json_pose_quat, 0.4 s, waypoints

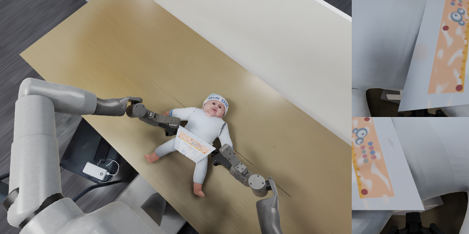R 426 -21 60, 8 76 -64, 99 -11 0, 0. L 394 159 59, 33 -69 -65, -90 -44 1, 0. Camera 246 53 937, 21 18 -96, 67 -74 0
{"right": {"position": [0.426, -0.021, 0.060], "rotation": [0.285, -0.674, -0.605, -0.315], "gripper": 0.000}, "left": {"position": [0.394, 0.159, 0.059], "rotation": [0.227, 0.769, -0.480, 0.355], "gripper": 0.000}}

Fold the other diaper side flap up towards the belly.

{"right": {"position": [0.427, -0.021, 0.061], "rotation": [0.285, -0.673, -0.605, -0.315]}, "left": {"position": [0.395, 0.159, 0.061], "rotation": [0.226, 0.769, -0.481, 0.356]}}
